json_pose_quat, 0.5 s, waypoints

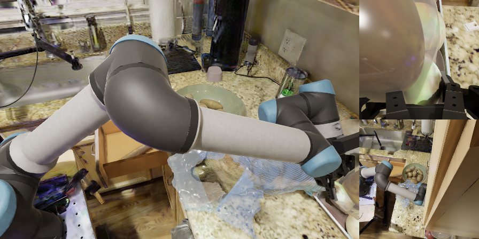R 767 -337 70, -13 -69 -71, -98 18 1, 38. Camera 259 -353 606, 36 62 -70, 86 -50 0
{"arm": {"position": [0.767, -0.337, 0.070], "rotation": [0.295, 0.595, -0.708, 0.240], "gripper": 0.038}}

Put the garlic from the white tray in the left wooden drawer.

{"arm": {"position": [0.765, -0.304, 0.142], "rotation": [0.293, 0.593, -0.708, 0.246], "gripper": 0.000}}
